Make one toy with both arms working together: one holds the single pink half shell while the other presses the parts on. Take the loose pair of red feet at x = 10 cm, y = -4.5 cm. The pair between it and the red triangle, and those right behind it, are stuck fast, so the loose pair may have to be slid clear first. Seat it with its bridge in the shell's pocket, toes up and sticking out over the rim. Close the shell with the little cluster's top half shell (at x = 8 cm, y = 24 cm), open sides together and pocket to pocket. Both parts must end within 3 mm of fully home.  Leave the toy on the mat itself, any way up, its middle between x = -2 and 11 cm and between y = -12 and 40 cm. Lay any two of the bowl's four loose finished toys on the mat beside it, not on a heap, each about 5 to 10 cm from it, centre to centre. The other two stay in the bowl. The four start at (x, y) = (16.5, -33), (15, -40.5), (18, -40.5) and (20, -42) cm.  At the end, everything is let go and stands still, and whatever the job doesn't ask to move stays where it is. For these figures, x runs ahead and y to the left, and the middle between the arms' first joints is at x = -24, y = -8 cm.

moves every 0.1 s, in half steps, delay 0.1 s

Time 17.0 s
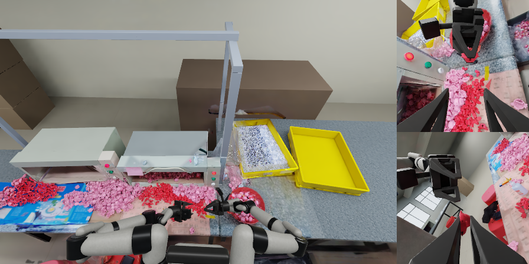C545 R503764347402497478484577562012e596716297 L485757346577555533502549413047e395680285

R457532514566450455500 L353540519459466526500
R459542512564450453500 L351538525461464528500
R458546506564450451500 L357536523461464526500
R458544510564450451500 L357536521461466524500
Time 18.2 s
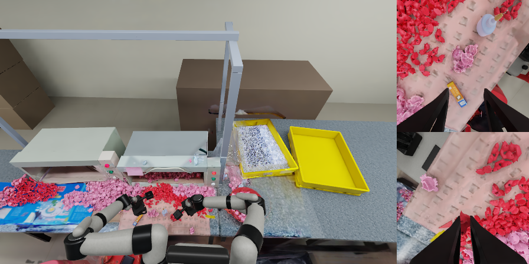C545 R482796353496600494435502576012e560707329 L413789355525597506552492415047e394680288

R488574497506496498500 L527570511
R492550498 L523540521
R500538496 L516534505
R496516496 L508518498
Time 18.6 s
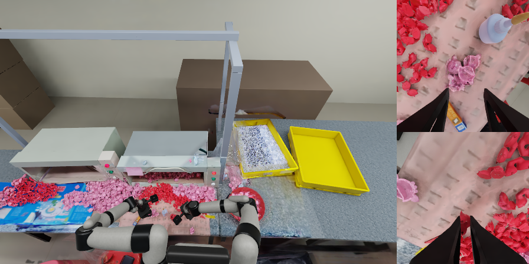C545 R481809354500600499433500574012e554713330 L417801356526596505552491415047e395687295

R494506498 L500506502
R496502498 L502500504
L502500504
L500500504
hold
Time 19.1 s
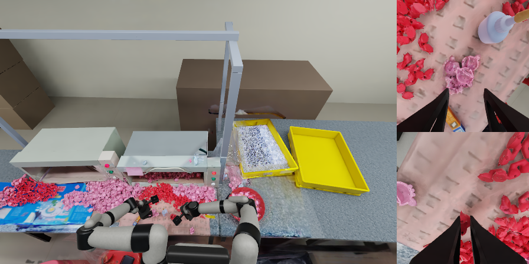C545 R481810353500600499433500574012e553715330 L418802356526596505552491415047e395689295

hold
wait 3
R500502500 L502508500
R500504500 L504514500
R500508500 L510526500500498498500
